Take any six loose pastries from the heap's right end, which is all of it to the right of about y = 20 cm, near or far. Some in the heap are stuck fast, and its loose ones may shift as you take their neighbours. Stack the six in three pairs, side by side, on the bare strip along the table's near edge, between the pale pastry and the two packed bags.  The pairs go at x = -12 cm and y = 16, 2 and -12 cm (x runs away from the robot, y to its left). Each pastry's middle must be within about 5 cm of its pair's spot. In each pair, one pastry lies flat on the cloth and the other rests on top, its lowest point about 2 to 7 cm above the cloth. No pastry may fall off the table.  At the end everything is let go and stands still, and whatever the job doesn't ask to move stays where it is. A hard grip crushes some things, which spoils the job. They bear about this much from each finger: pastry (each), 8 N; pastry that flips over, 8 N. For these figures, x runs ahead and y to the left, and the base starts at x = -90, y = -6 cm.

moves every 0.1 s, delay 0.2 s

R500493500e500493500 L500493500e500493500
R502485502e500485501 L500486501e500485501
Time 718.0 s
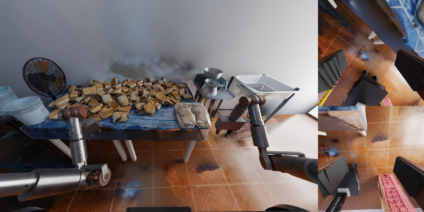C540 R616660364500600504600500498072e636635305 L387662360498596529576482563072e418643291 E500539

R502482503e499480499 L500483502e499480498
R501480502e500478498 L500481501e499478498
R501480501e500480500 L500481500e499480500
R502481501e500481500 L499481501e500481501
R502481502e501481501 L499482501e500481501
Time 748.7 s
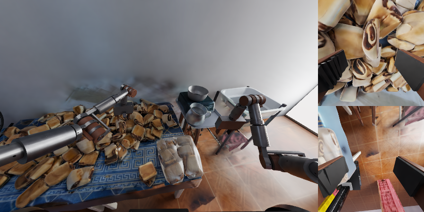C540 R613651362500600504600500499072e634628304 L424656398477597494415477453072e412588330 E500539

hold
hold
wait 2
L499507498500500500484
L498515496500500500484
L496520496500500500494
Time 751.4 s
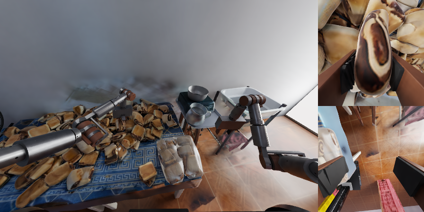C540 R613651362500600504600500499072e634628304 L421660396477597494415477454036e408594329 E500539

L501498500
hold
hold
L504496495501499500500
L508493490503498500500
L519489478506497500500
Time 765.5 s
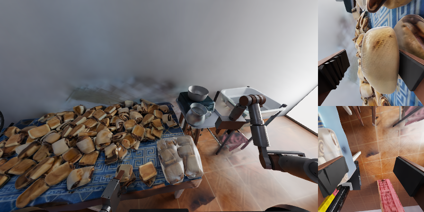C540 R613651362500600504600500499072e634628304 L447676302514534593495594466066e368637201 E500539

L495502473
L496496471e496484477
L496490472e497482474
L495476480499499499506
L496464488500498499506
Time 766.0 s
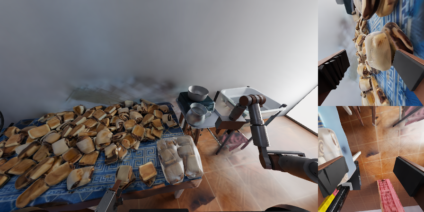C540 R613651362500600504600500499072e634628304 L445676289515534593495594466066e366632194 E500539

L496461508500493495500
L495463525500489490500
L497471544499487487500e540507492
L499479556498486485500e552515501
L498489563497485484500
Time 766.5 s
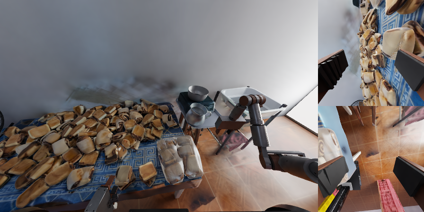C540 R613651362500600504600500499072e634628304 L443658293507534594508594466072e372629187 E500539

L502498564496487484500
L503503565494490483500
L503506565493491483500e527533563
L501508565491492483500e513533576
L503508566490496483500
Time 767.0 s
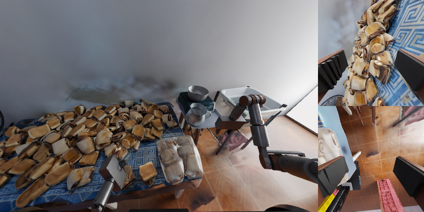C540 R613651362500600504600500499072e634628304 L442657325497542591544582463072e397640200 E500539

L500508565487496481500
L498508564483495480500e504512588
L497503559479494480500e497505600
L495497557477495480500
L496492548475494479500
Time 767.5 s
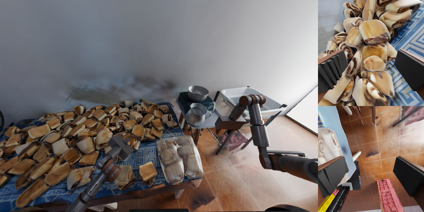C540 R613651362500600504600500499072e634628304 L442665357508566575572548450072e403650241 E500539

L495489540473492480500e503474587
L498488531472490481500e498470579
L496487527473490482500
L501492519476491483500
L502495514479491485500
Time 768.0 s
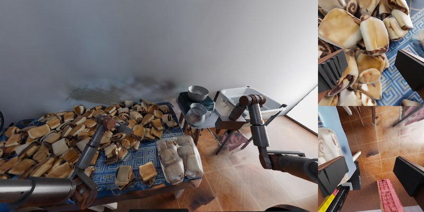C540 R613651362500600504600500499072e634628304 L440664377530588537587491451072e404641284 E500539

L505505510486493490500e494485522
L509511509492496494500e492492512
L507516504496499498500
L507513503
L504508501
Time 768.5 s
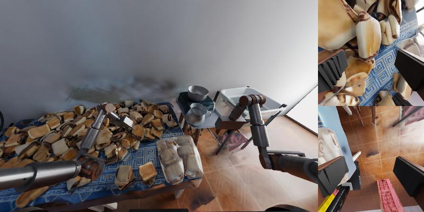C540 R613651362500600504600500499072e634628304 L443667382545588516587461468072e405631299 E500539

L501502500
hold
hold
L504507499
L509513499
L510516500
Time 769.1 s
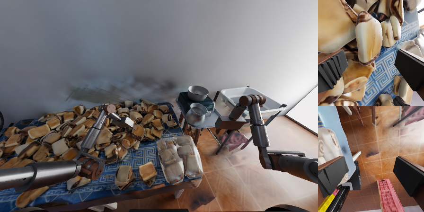C540 R613651362500600504600500499072e634628304 L444669384545588516587461469072e405631299 E500539

L509517501e494500501
L507515501e492500502
L504513501
L504508501
L503505500
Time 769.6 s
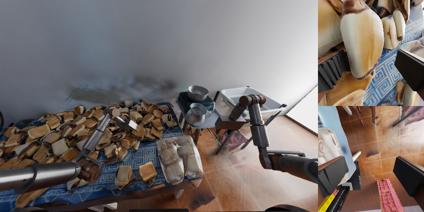C540 R613651362500600504600500499072e634628304 L449677384545588516587461469072e404632298 E500539

L504501500e494499503
L505498499e493499503
L504496495
L505493490
L506493490500501500492
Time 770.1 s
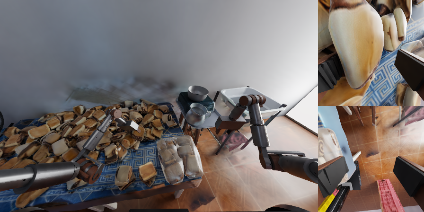C540 R613651362500600504600500499072e634628304 L452679384545588516587461469072e403632298 E500539

L507495492500501500492
L508496493500500500493
L509496493500500500495e495501499
L508504500500500500493e492498504
L505511507500500501494
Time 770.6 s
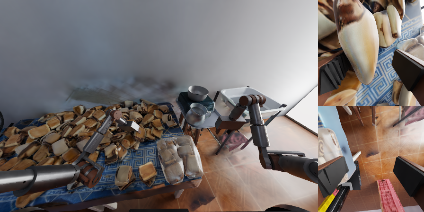C540 R613651362500600504600500499072e634628304 L455676379545588516586461468062e404634296 E500539

L504510507499500500494
L503507506500500500495
L501502503500500500490
L500499500500500500492e493498503
L500498500500500500490e491499503
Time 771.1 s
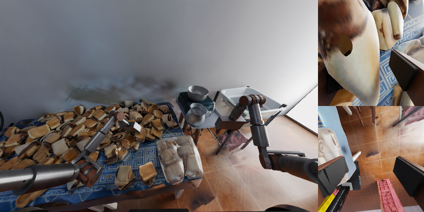C540 R613651362500600504600500499072e634628304 L458680381545588515587461469051e403633298 E500539

L499498500500500500491
L500498501500500500489
L500498501500500500492
L500498500500500500492
L500498500500500500494
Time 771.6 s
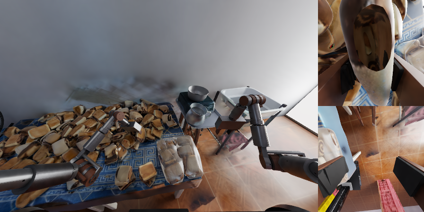C540 R613651362500600504600500499072e634628304 L458679381545588515586461469034e401632299 E500539

L500492500
L500486500
L501477501e495495507
L501472501e495493509
L500470501
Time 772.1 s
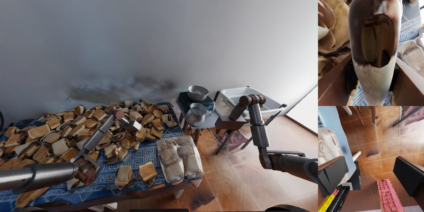C540 R613651362500600504600500499072e634628304 L458675381545588515586461469030e401632300 E500539

L500470501
L500476501
L501481501
L501490501
L500497501
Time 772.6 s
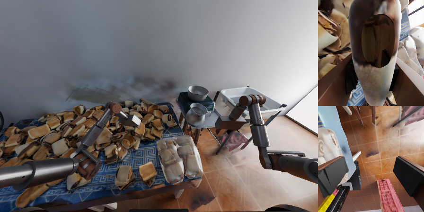C540 R613651362500600504600500499072e634628304 L458662381545588515586461469029e400629304 E500539

hold
hold
L503497495502500500500
L507494490504500499500
L515489477509500497500
L521483467513500496500
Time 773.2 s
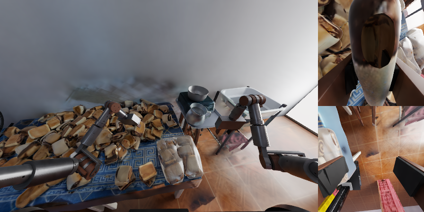C540 R613651362500600504600500499072e634628304 L459659381546587517586461468029e401630302 E500539

L523493456518499499500
L522502452524497502500
L513513454524497507500e486532432
L503519461523496511500e479523438
L489517467524496515500
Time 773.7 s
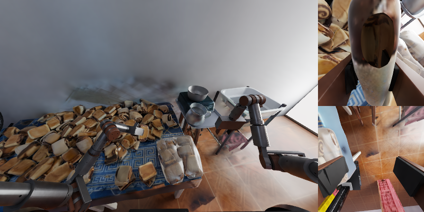C540 R613651362500600504600500499072e634628304 L468655363543577547588475460029e402644277 E500539

L480513468524497517500
L467506468525497520500
L457502466524497523500
L452498463521499525500
L449495462518499526500e462491448
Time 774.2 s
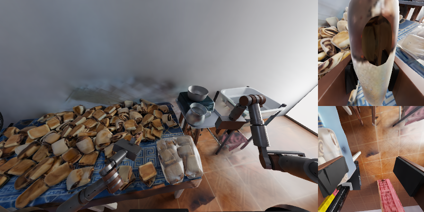C540 R613651362500600504600500499072e634628304 L457658347516555582592523467029e389651246 E500539

L449496461514501527500e462487449
L450499459510502528500
L452505457507505529500
L455511456504507529500
L461519454499508528500e459469461
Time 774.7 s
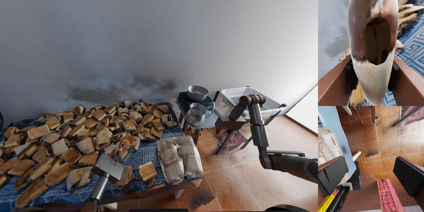C540 R613651362500600504600500499072e634628304 L431656326495532595566572479029e367645223 E500539

L466526452494508527500e467467459
L471536455491509524500
L479541460489511523500
L488538472491510517500e486485490
L496533482494508511500e494491493
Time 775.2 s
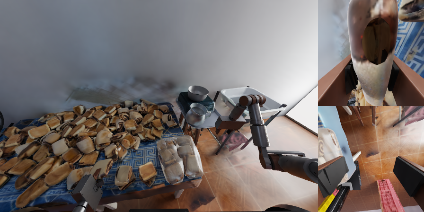C540 R613651362500600504600500499072e634628304 L414670302495537593520591464029e347631208 E500539

L497526492497504507500
L499521499499502503500
L499516503
L499514503
L500504504500500500518e504500496
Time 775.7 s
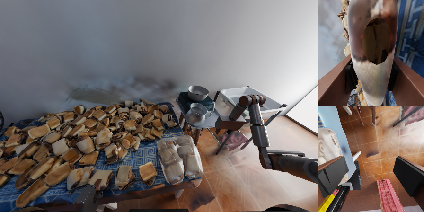C540 R613651362500600504600500499072e634628304 L411685295498545589501590455029e344628207 E500539

L500494505500500500518e502498494
L499494502500499500505
hold
hold
hold
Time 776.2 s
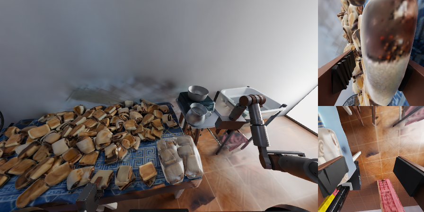C540 R613651362500600504600500499072e634628304 L411686297498544590501590456047e345628206 E500539

hold
L500501493
L500503486
L500503477
L501502471
L501495470499500500505
L500487472499500500505
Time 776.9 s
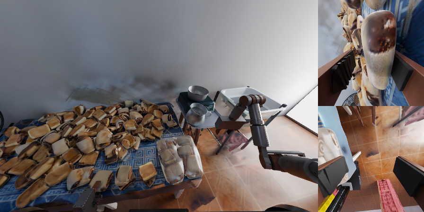C540 R613651362500600504600500499072e634628304 L411687291498544590501590456047e345626203 E500539

L501474482500499499522
L502464490501497498520e504483474
L505463514502488494505e528499471
L508466534502480491500
L511472551503479489500
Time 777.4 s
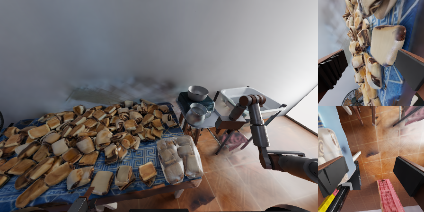C540 R613651362500600504600500499072e634628304 L413675282495543590506590457072e348622194 E500539

L512478560503479489500
L510484565501481490500
L508489566498484491500
L505494567494488493500
L504498567491491494500
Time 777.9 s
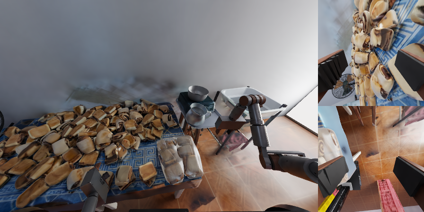C540 R613651362500600504600500499072e634628304 L417664310470545584534587466072e381638198 E500539

L503500568487495493500e534526587
L503501568484499493500e519520601
L502495571480504495500
L500494569475505495500
L502488562471504495500e516475624
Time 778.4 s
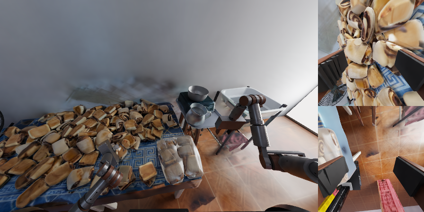C540 R613651362500600504600500499072e634628304 L417666345469568566546572447072e403649238 E500539

L503484554467504497500e507457626
L501482542470503499500
L503486528473499498500
L502500515481498498500
L499509510489499498500e490481526
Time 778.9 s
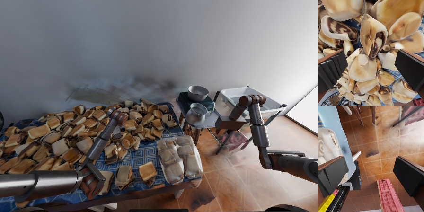C540 R613651362500600504600500499072e634628304 L418663370478596519545527415072e411635292 E500539

L497516503494500499500e483494512
L493515502
L497509501
L500503500
hold
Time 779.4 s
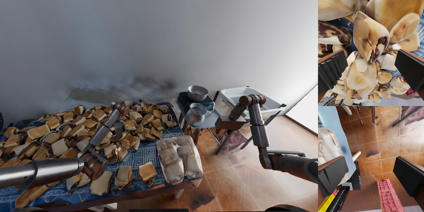C540 R613651362500600504600500499072e634628304 L418668373480598503546512412072e410627303 E500539

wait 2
L499506499501499501500
L498513498503500501500
L497518499
L496519500e487504498
L495516500e486502500
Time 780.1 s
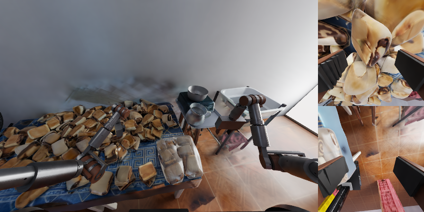C540 R613651362500600504600500499072e634628304 L417673373480598505546514412072e408629301 E500539

L495513500
L497509500
L499506500
L498502502
L497499504
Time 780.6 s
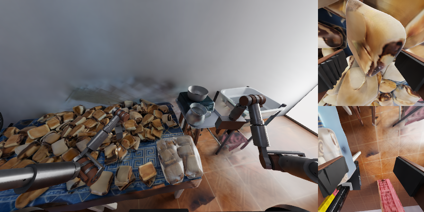C540 R613651362500600504600500499072e634628304 L416679374479598506546515412072e404631300 E500539

L498496506e492494508
L500494506500502501500e492494509
L500493507501505502492
L502493507502507502492
L503494508502510503492
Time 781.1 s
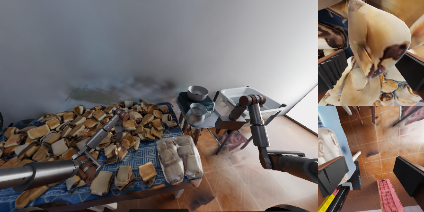C540 R613651362500600504600500499072e634628304 L415679375479598506543515411070e402630302 E500539

L503495508503512504494
L503496509504514504494
L504497509504517505495
L500507506503517505493
L497516505503516505494
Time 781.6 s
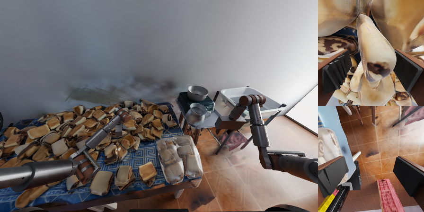C540 R613651362500600504600500499072e634628304 L417676380475595517522522405059e399630303 E500539

L495516503502512504500
L496512501502509503500
L498506501501505501500
L499502499
hold
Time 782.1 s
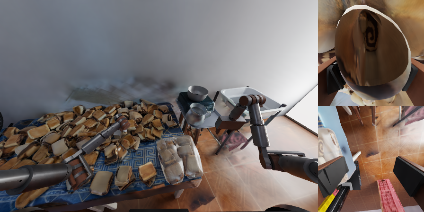C540 R613651362500600504600500499072e634628304 L416682382474593527498527404053e393632300 E500539

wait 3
L500499500500500500493
L500498500500500500493
L500497500500500500492
L500497500500500500493
L500497500500500500492
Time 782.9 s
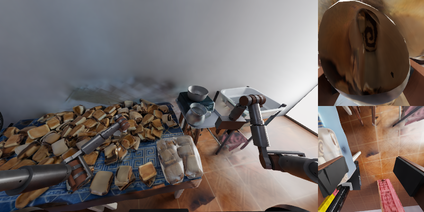C540 R613651362500600504600500499072e634628304 L416682382474593527497528404046e393633300 E500539

L500497500500500500494
L500491500
L500484500
L500475501
L501469501
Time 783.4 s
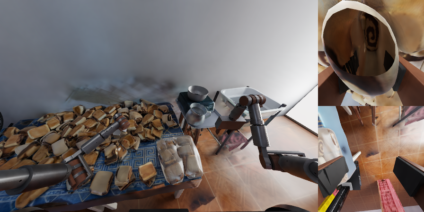C540 R613651362500600504600500499072e634628304 L416679382474593527497527404038e393632301 E500539

L501467501
L501467501
L501473501
L501479501
L500489500
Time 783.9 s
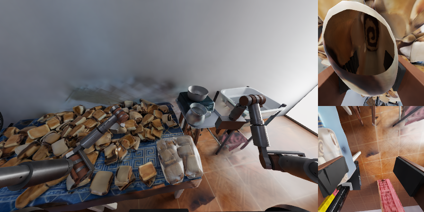C540 R613651362500600504600500499072e634628304 L416664382474593527497527404038e394628305 E500539

L500497500
hold
hold
L499497500504500500500
L499494499508500501500
L497490495516501501500
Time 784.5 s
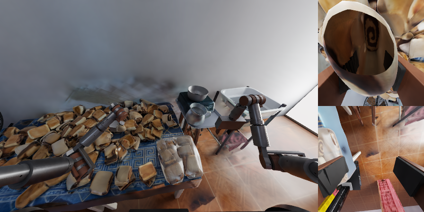C540 R613651362500600504600500499072e634628304 L416659382474592529497529404038e393628305 E500539

L496484494523501501500
L493491483527501499500
L492497475531501497500
L489510459531501497500
L488519447530502497500
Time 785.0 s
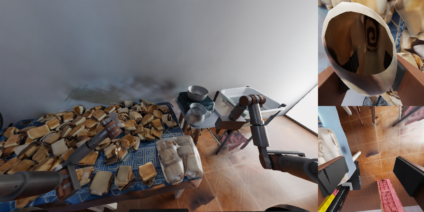C540 R613651362500600504600500499072e634628304 L414652379475573563497565424038e382638289 E500539

L488523440523503499500
L488522437517504500500
L489516437512504500500
L490515436508505501500
L493512437506505499500
